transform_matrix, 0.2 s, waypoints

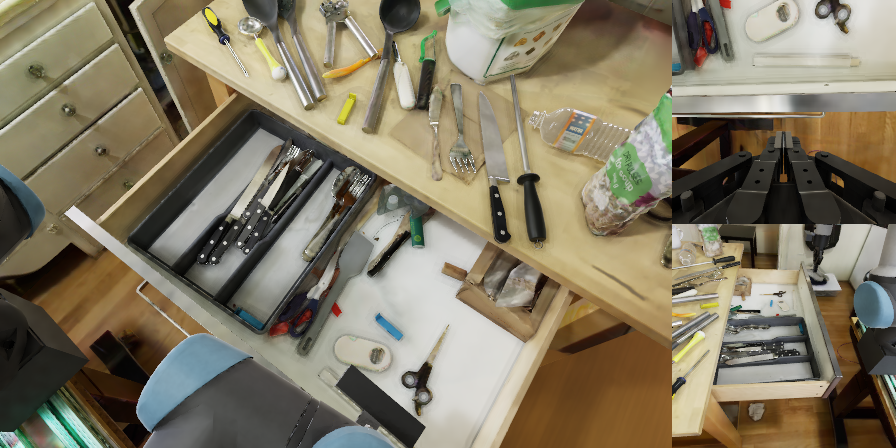R 229 -454 233, 1 12 -99, 3 -99 -12, 1. Camera 241 -459 833, 35 29 -89, 65 -76 0
matrix: 1.000 0.029 0.006 0.229 0.029 -0.993 0.118 -0.454 0.009 -0.118 -0.993 0.233; gripper: 0.001

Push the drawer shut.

matrix: 0.987 0.054 0.149 0.211 0.032 -0.989 0.146 -0.427 0.155 -0.139 -0.978 0.192; gripper: 0.000
